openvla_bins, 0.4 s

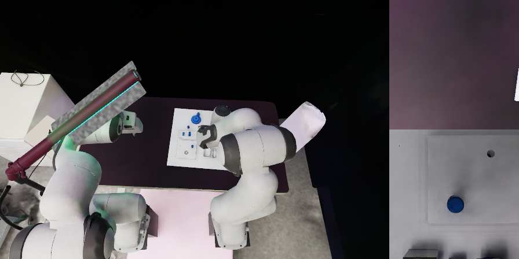R 118 46 1261, -2 46 89, 100 8 -1, 26. L -329 20 1038, -1 47 88, 100 -3 2, 78. Camera 1236, 2 -46 -89

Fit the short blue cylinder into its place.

130 116 167 128 128 128 94 128 128 128 128 128 128 255
